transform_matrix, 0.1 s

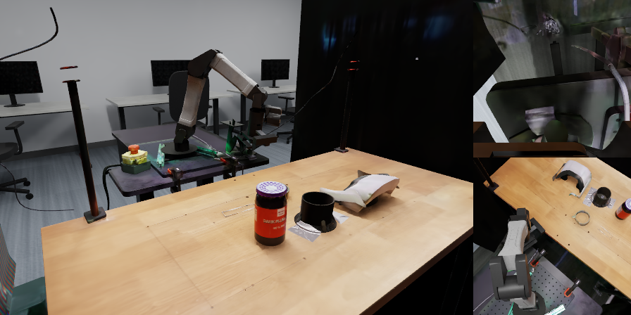R 132 241 27, -21 2 -98, -9 -100 -1, 50. Camera 1139 -394 400, -82 47 -33, 50 86 0
matrix: 0.975 -0.087 -0.207 0.132 -0.083 -0.996 0.024 0.241 -0.208 -0.006 -0.978 0.027; gripper: 0.050

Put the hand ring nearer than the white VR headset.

matrix: 0.974 -0.070 -0.214 0.133 -0.071 -0.997 0.003 0.239 -0.214 0.012 -0.977 0.012; gripper: 0.048
